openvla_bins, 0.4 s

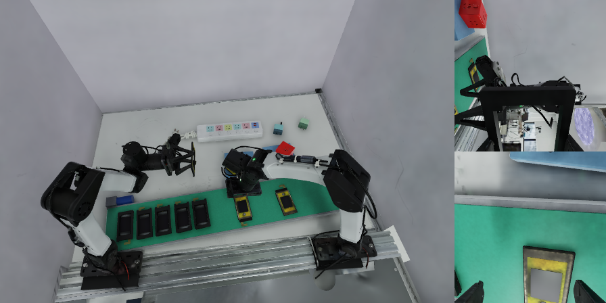R 44 159 955, -22 53 82, 96 -4 28, 77. L -125 25 883, 100 -8 0, -5 -57 -82, 56. Camera 967, -3 -54 -84

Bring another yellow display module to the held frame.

129 134 131 131 141 117 209 128 128 128 128 128 128 111
